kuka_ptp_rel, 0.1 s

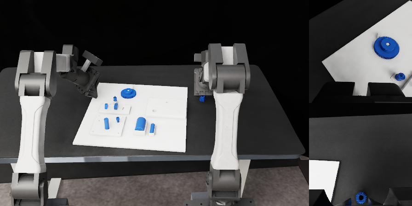R joints -4 116 72 4 0 0, 510 -286 33, 77 -5 -64, -7 -100 0, 31. L joints -4 135 105 -25 32 37, 547 144 19, 45 -57 -69, -79 -62 0, 0. Camera -542 -43 776, 81 -4 -59, -5 -100 0

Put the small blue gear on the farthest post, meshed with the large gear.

R: PTP_REL {A1 -0.02, A2 0.13, A3 -0.04, A4 0.17, A5 -0.01, A6 -0.01}
R: GRIP(32.3)
L: PTP_REL {A1 0.02, A2 0.03, A3 0.05, A4 -0.03, A5 0.01, A6 0.02}
